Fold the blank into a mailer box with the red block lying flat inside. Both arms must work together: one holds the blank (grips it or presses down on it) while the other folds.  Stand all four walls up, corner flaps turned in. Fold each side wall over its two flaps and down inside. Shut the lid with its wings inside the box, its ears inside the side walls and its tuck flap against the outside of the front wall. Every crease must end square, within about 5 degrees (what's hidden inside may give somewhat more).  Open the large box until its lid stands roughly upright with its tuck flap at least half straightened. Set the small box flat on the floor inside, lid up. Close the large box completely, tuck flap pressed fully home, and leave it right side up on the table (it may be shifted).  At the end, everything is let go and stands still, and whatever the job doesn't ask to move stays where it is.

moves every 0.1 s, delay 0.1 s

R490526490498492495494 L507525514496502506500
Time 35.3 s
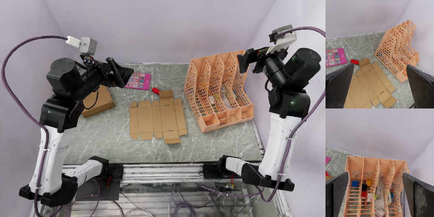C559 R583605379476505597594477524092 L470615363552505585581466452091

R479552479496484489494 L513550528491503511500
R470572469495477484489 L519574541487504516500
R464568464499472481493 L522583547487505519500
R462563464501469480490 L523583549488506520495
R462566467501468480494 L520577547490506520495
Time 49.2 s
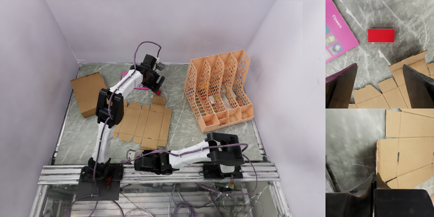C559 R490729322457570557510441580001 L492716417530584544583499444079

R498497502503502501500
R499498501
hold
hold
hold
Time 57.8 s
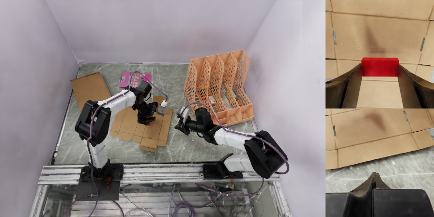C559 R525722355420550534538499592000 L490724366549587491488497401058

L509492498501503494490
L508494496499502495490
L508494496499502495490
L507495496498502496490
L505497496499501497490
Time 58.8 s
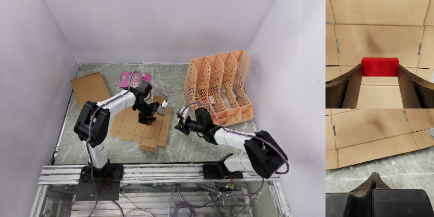C559 R525722355420550534538499592000 L493723365553584491484499401058

L504514500500501501490
L508528501500502501490
L508533501
L506535502
L502527503
L501517504
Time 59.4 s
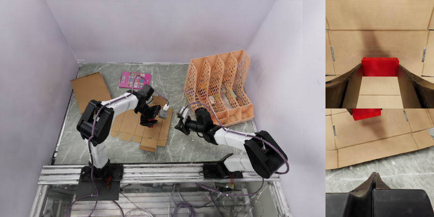C559 R525722355420550534538499592000 L495729364553584490482500402058

L500511503499499501514
L499511501498499501506
L498511500
L498511499498500502500
L498510499498500502500
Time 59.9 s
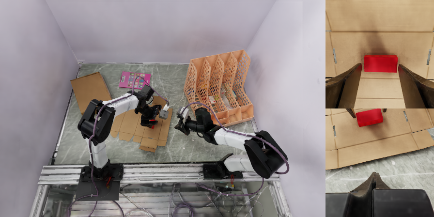C559 R525722355420550534538499592000 L496730366554584491482501402064

L498507499
L498504500
L499501500500500501518
L499500501500500501518
L499500501500499501513
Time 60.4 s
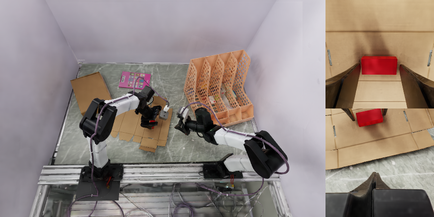C559 R525722355420550534538499592000 L496732365553584489482499402074

hold
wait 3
R498506500 L497499501499500494500
R496512500 L495498502497500488500
R494517501 L494498501496500482500
R493518500 L495495502496500478500
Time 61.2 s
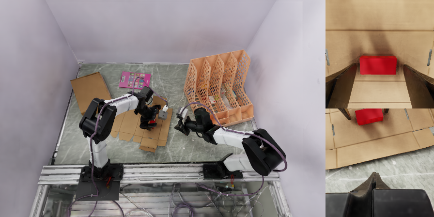C559 R524724356421552533538499592000 L494733365556582488483497402081

R494517500 L499492501497502476500
R495516499 L499492501499502478500
R498514497 L499493501499502481500
R500509496 L501496500500502486500
R501505496 L503500499500503490500
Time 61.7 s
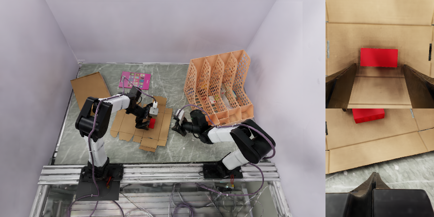C559 R522730357421551533537499593000 L492733366573567486484497401081

R502503495 L504504498500503493500
R503505494 L503506498500502495500
R504507493 L501507498500501496500
R504507492 L500507497500501497500
R504506493 L500507497
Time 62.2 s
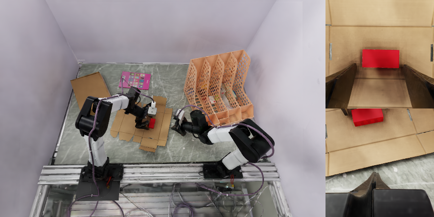C559 R521729357420550534538498592000 L492733366576563486483499402081

R502504496 L500507497
L500507497
L499507497
L499507497
L499507497
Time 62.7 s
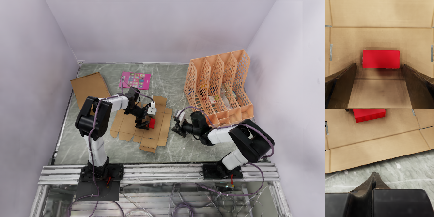C559 R522730356420550534538499592000 L493733366577562486483499402081

L499507497
L498507498
L498507498
L498507498
R497503501 L498507498
R493506502 L498507498
R487505504500498500500 L498507498
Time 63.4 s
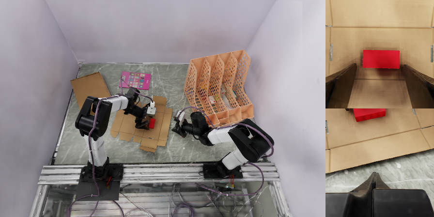C559 R522731356420550534538499592000 L493733366578561486483499402081

R483501506501496500500 L498507498
R481501507500496499500 L498507498
R481501506499495499500 L498507498
R485491504499494499500 L498507498
R490482503498493499500 L498507498
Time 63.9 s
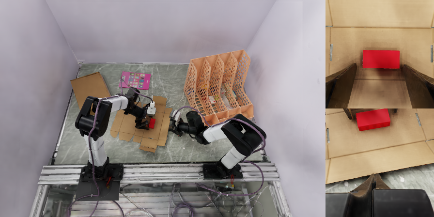C559 R516732357419549531535498594000 L493733366578561486483499402081

R487476502499494499500 L498507498
R481470504500495500500 L498507498
R480473505502496501500 L498507498
R481481504501497500500 L498507498
R487487504 L498507498
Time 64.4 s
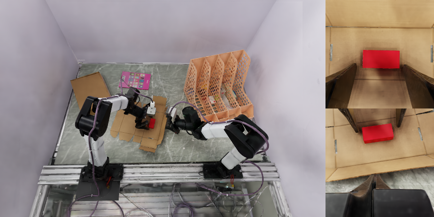C559 R511727357418551526530499595000 L493733366578561486483499402081

R488489506 L498507498
R490490507 L498507498
R492491506 L498507498
R494492506 L498507498
R495492506 L498507498
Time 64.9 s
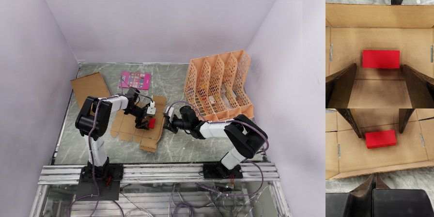C559 R509726357418551526529499596000 L493733366578561486483499402081

R495492506 L498506498
R495492506 L498507498
R495493505 L498507498
R497495503 L498507498
L498507498
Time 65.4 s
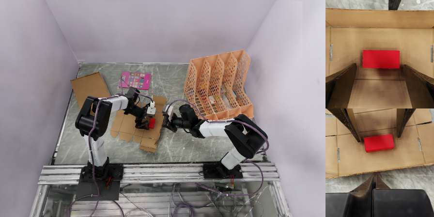C559 R507724359418551526530499596000 L493733366578561486483499402081

L498507498
L498507498
L498507498
L498507498
R504500476505498498500 L498507498
R509501452509497495500 L498506498
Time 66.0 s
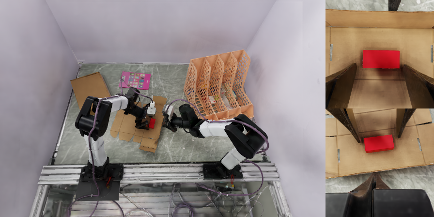C559 R507724358418551526530499596000 L493733366578561486483499402081

R503506429523493486500 L498507498
R496509425535490479500 L498507498
R497510456530495482500 L498507498
R510513490521503486500 L498507498
R522512520512510491500 L498507498
